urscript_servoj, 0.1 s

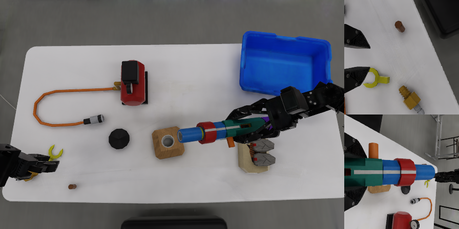R joints 68 -147 -7 -75 -87 -50 53, 439 -163 202, -16 78 -61, 98 19 0, 46. L joints 49 119 14 -103 -76 -34 2, 359 392 84, 11 -14 -98, 40 91 -9, 33. Camera 302 -1 849, 27 1 -96, 0 -100 -1
servoj([1.1916, -2.5645, -0.1229, -1.3166, -1.5182, -0.8795, 0.9235]) # right
rq_move(143) # right
servoj([0.8627, 2.0808, 0.2450, -1.7931, -1.3210, -0.5980, 0.0264]) # left
rq_move(175) # left

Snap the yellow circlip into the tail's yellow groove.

rq_move(169) # right
servoj([0.9899, 2.2353, 0.2726, -1.6284, -1.3170, -0.6457, 0.0930]) # left
rq_move(176) # left
